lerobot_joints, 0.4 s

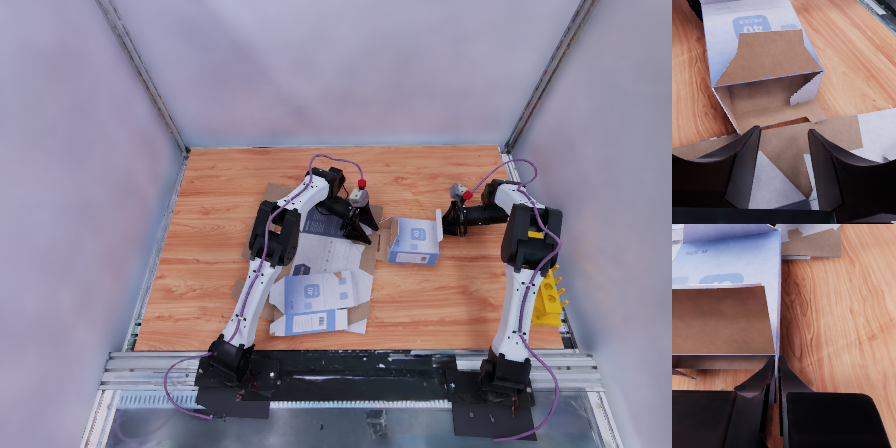R joints -7 143 108 -76 -73 -104, 433 -209 26, 1 96 -28, 99 -5 -14, 2. L joints -22 152 128 -72 77 89, 396 -21 44, -38 -90 -22, -92 36 13, 49. Camera -146 34 953, 53 5 -85, 6 -100 -2
{"right_j1.pos": -7.4, "right_j2.pos": 142.8, "right_j3.pos": 107.8, "right_j4.pos": -76.1, "right_j5.pos": -72.8, "right_j6.pos": -104.4, "right_grip.pos": 3, "left_j1.pos": -21.5, "left_j2.pos": 152.5, "left_j3.pos": 128.3, "left_j4.pos": -71.5, "left_j5.pos": 76.9, "left_j6.pos": 88.8, "left_grip.pos": 56}

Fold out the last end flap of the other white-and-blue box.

{"right_j1.pos": -7.4, "right_j2.pos": 142.8, "right_j3.pos": 107.8, "right_j4.pos": -76.1, "right_j5.pos": -72.8, "right_j6.pos": -104.4, "right_grip.pos": 0, "left_j1.pos": -21.4, "left_j2.pos": 151.6, "left_j3.pos": 126.8, "left_j4.pos": -70.0, "left_j5.pos": 76.8, "left_j6.pos": 87.8, "left_grip.pos": 55}
